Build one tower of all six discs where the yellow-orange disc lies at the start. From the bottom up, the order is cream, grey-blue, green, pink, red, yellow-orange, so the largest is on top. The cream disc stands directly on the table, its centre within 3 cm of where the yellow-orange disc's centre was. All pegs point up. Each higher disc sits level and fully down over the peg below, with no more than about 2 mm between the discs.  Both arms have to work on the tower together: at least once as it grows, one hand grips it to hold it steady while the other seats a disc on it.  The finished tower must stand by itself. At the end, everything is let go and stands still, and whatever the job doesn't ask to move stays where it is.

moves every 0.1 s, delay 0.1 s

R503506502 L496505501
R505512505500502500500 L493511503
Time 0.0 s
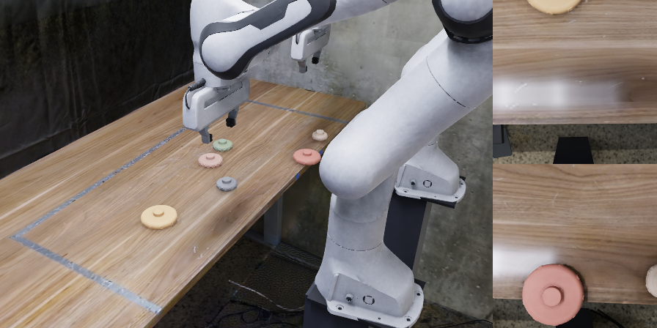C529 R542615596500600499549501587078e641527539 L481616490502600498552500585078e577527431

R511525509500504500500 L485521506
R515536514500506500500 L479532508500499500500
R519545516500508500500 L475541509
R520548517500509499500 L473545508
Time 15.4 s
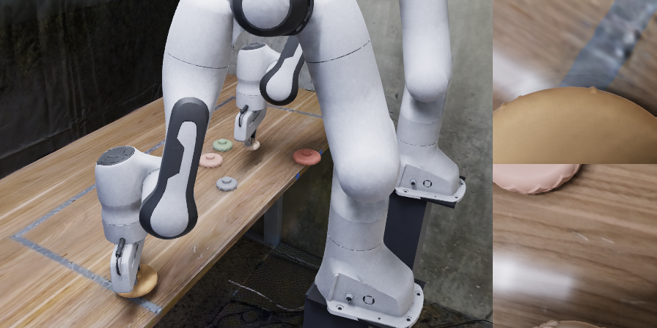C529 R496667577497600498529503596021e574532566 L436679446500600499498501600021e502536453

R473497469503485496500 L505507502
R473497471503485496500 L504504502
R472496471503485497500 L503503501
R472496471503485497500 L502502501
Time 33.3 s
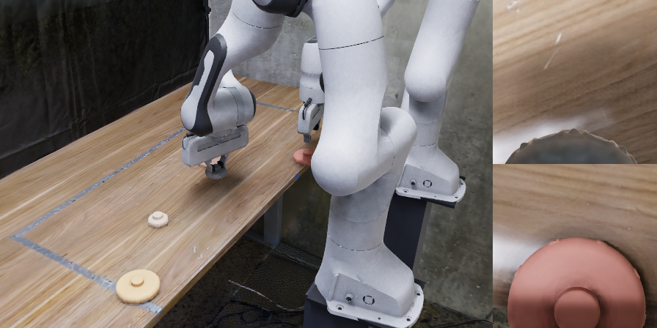C529 R545664585500600500540500592076e606521559 L473667539498600500575501566021e521532477

L481488459500489498500
L480491460500488498500
L480492461500488498500
L479493462500488498500
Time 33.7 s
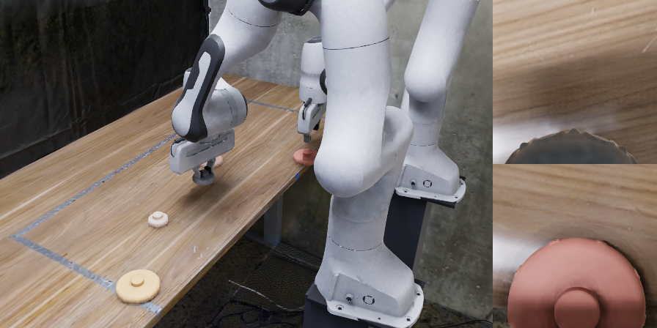C529 R545664585500600500540500592076e606521559 L466666528498600500567502575021e521530473

L479494462501488498500
L479494462501488498500
L479494463501489498500
L480494466501490498500
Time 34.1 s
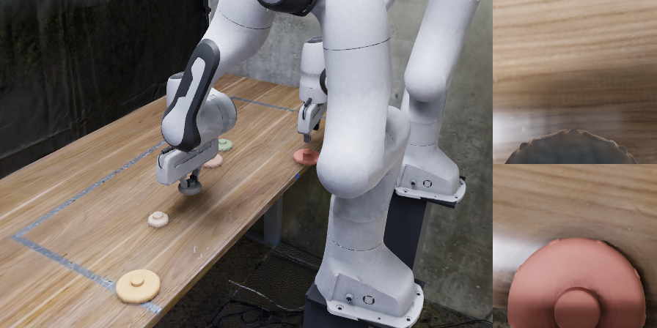C529 R545664585500600500540500592076e606521559 L457666515499600499554502584021e519530469

L487494475501493498500
L490494479501496498500
L492494483501498498500
L492495485
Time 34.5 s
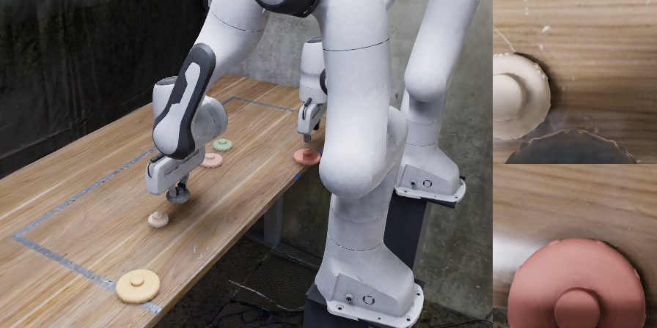C529 R545664585500600500540500592076e606521559 L452666508499600499548502588021e518530467

L493495486501499498500
L494495488
L495495491
L495495492
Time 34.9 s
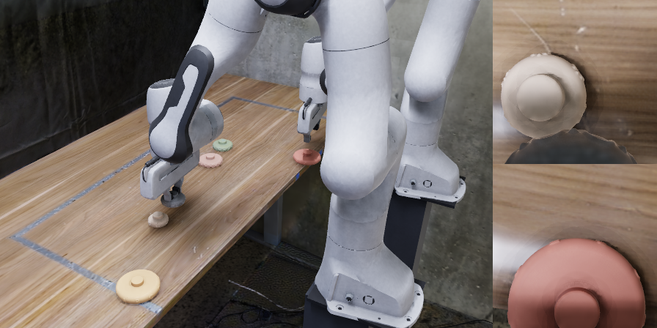C529 R545664585500600500540500592076e606521559 L449666504499600498546502589021e517530466

L495495493
L494495493
L495495494
L496495497
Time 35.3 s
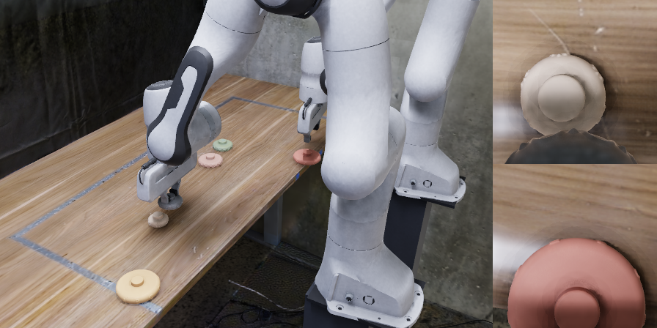C529 R545664585500600500540500592076e606521559 L448666501499600498546502589021e517530466

L498495499
L499495500
L499495501
L499495501
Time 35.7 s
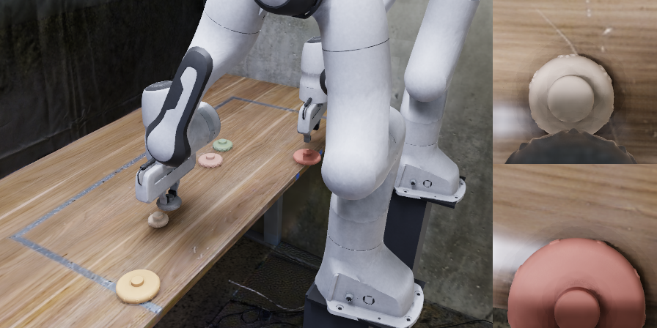C529 R545664585500600500540500592076e606521559 L448666501499600499546502589021e517530465

L499495501
L500496501
L501497501
L502498501
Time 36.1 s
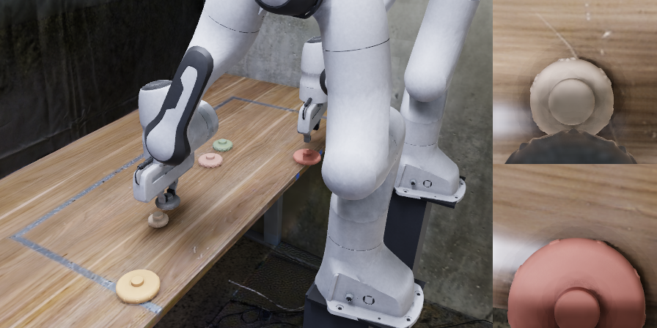C529 R545664585500600500540500592076e606521559 L447665501500600499547501588021e517530465

L502499501
hold
hold
hold
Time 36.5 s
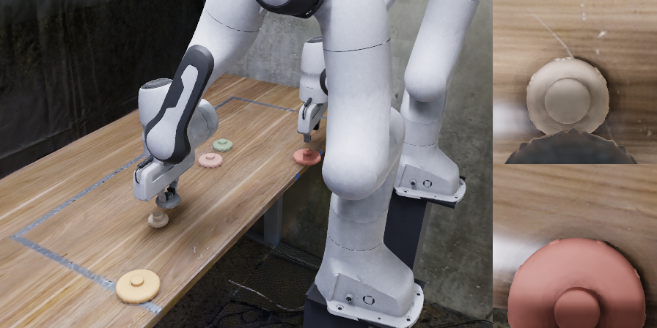C529 R545664585500600500540500592076e606521559 L447665501501600500547500588021e516530465

hold
L496505501
L492510503
L484519507
L478525510
L477526511
L477527511
L478526510
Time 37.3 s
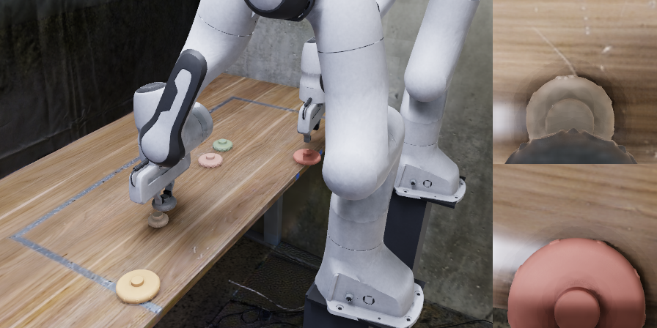C529 R545664585500600500540500592076e606521559 L443668503501600499547500588021e513532467

L482521508
L486516506
L490512505
L492509504
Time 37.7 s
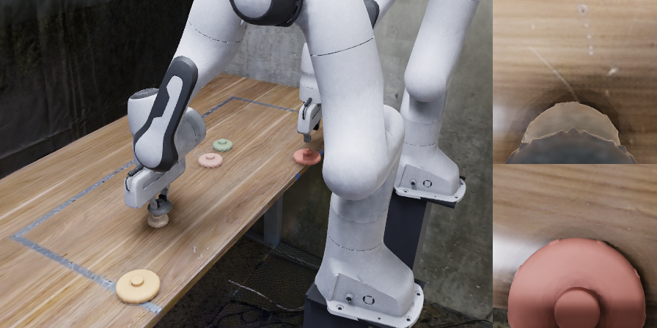C529 R545664585500600500540500592076e606521559 L441672504502600499547500588021e509535469

L493508504
L494507503
L496506502
L498504501
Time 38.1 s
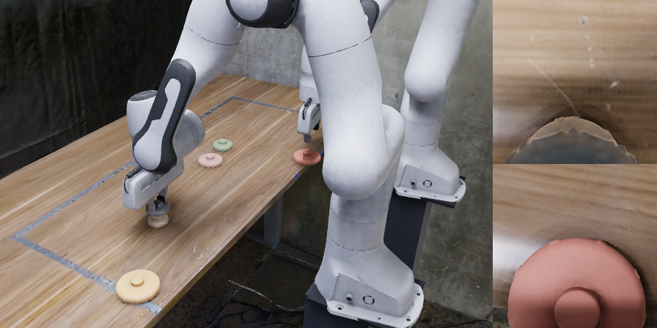C529 R545664585500600500540500592076e606521559 L439673505501600499547500588021e507536470

hold
L500502500
L500503500
L500505500
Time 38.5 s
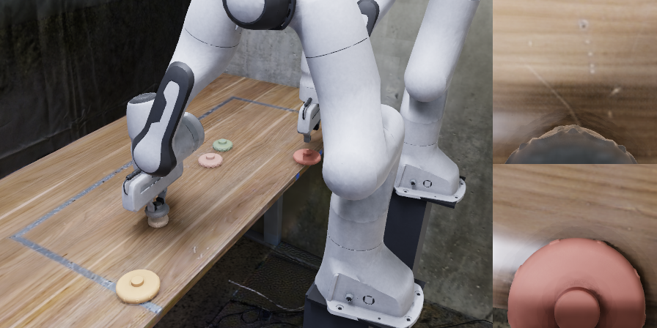C529 R545664585500600500540500592076e606521559 L439674505500600500547500588021e506537470

L500506500
L500507500
L500507500
L500507500
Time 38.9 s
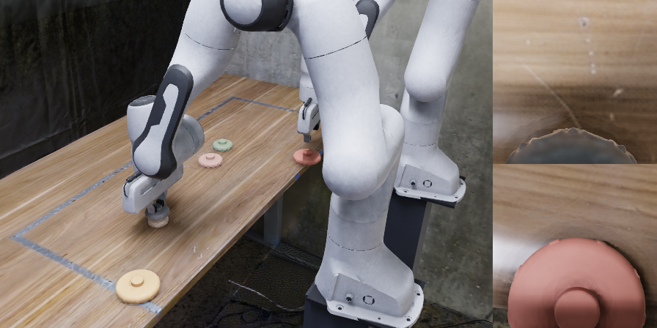C529 R545664585500600500540500592076e606521559 L439676505500600500547500588021e505538471

L500507500
L500508500
L500508500
L500506500
